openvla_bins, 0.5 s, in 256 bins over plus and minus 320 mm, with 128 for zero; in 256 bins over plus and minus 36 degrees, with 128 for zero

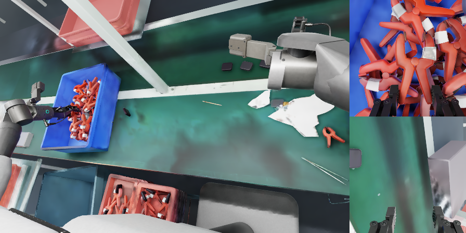R 299 -203 533, 42 -52 75, -11 -84 -53, 44. L -464 -19 990, 27 -2 96, 84 -47 -25, 39. Camera 710, -44 -35 -83

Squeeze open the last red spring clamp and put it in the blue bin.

128 128 128 128 128 128 154 127 127 125 128 129 127 254
